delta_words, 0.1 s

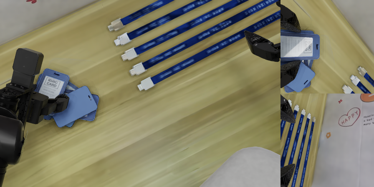R 241 781 325, -57 58 58, 73 5 68, 92. L -225 983 212, 14 90 41, 95 0 -33, 68. Camera 1020, 0 98 21, 100 0 0

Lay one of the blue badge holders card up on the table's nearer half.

L left 1 up 30 away 4 tipaway 1 close 12
